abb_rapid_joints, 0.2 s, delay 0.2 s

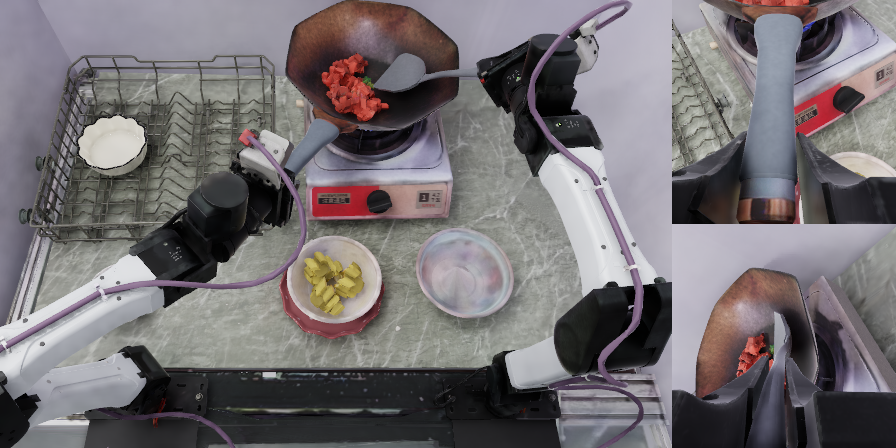R joints 6 84 83 -17 9 51, 462 -254 337, 95 -5 -31, -27 -66 -71, 12. L joints -46 61 47 0 -18 -4, 287 74 258, 86 -46 -22, -47 -88 -1, 35. Camera -179 23 956, 48 -4 -87, -1 -100 4
T_ROB_R: MoveAbsJ [5.8,84.4,82.7,-17.1,8.8,50.6], vmax, fine, tool0;
T_ROB_R: g_MoveTo 12.4;
T_ROB_L: MoveAbsJ [-46.1,60.7,46.9,-0.2,-17.6,-4.1], vmax, fine, tool0;
T_ROB_L: g_MoveTo 34.7;

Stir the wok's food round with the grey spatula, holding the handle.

T_ROB_R: MoveAbsJ [8.8,88.1,82.9,-17.6,6.7,65.6], vmax, fine, tool0;
T_ROB_R: g_MoveTo 0.0;
T_ROB_L: MoveAbsJ [-46.0,61.0,47.3,2.0,-17.6,-3.3], vmax, fine, tool0;
T_ROB_L: g_MoveTo 0.0;
